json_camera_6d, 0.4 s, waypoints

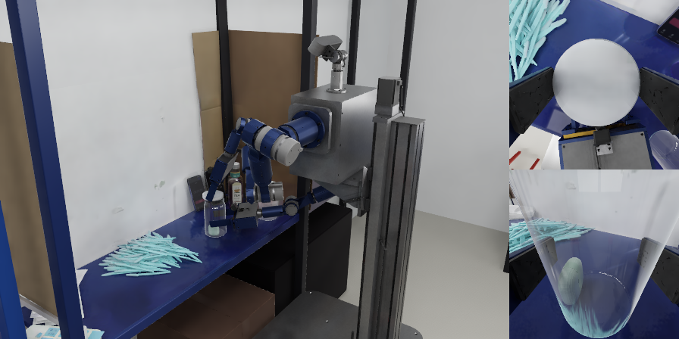R -156 194 1926, -98 13 12, 7 -34 94, 83. L -160 92 1893, -36 84 40, 24 -33 91, 80. Camera 906, 0 -94 -34
{"right": {"position": [-0.156, 0.194, 1.926], "rotation": [-0.165, -0.931, -0.325, 0.074, -0.340, 0.937], "gripper": 0.083}, "left": {"position": [-0.160, 0.092, 1.893], "rotation": [-0.902, -0.423, 0.084, 0.240, -0.330, 0.913], "gripper": 0.080}}

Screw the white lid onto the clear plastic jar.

{"right": {"position": [-0.156, 0.194, 1.926], "rotation": [-0.166, -0.932, -0.324, 0.074, -0.339, 0.938], "gripper": 0.043}, "left": {"position": [-0.155, 0.093, 1.891], "rotation": [-0.904, -0.420, 0.073, 0.226, -0.328, 0.917], "gripper": 0.039}}
